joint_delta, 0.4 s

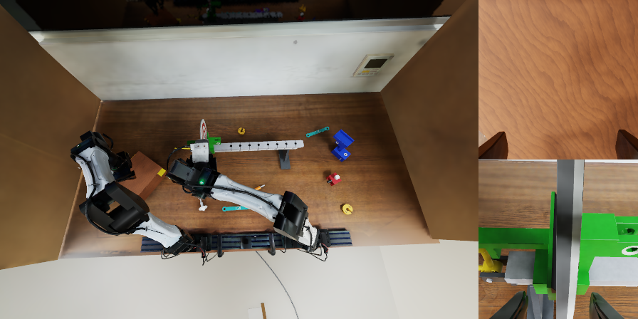R joints 65 119 106 -45 50 51, 326 153 221, 83 -1 -55, 0 -100 1, 35. L joints 38 110 94 -72 0 -76, 292 478 133, 1 1 -100, 91 42 1, 61. Camera 40 22 909, 35 0 -94, -3 -100 -1

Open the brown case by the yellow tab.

R500497506508511498501 L500500500500500500499
